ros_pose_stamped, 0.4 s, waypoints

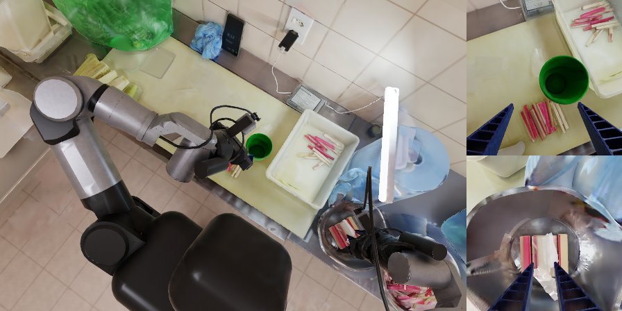R 323 -321 52, 17 29 -94, 86 -50 0, 31. L 354 127 155, 54 -19 -82, -33 -94 0, 94. Camera 134 15 962, 21 14 -97, 55 -83 0
right_pose: {position: {x: 0.3234, y: -0.3208, z: 0.0524}, orientation: {x: -0.854, y: -0.491, z: -0.148, w: 0.086}}
right_gripper: {position: 0.0309}
left_pose: {position: {x: 0.3537, y: 0.1270, z: 0.1548}, orientation: {x: 0.940, y: -0.160, z: 0.296, w: 0.050}}
left_gripper: {position: 0.0941}

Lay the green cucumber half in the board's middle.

right_pose: {position: {x: 0.3233, y: -0.3197, z: 0.0895}, orientation: {x: -0.853, y: -0.493, z: -0.150, w: 0.085}}
right_gripper: {position: 0.0316}
left_pose: {position: {x: 0.3444, y: 0.2433, z: 0.1409}, orientation: {x: 0.954, y: -0.086, z: 0.284, w: 0.030}}
left_gripper: {position: 0.0895}
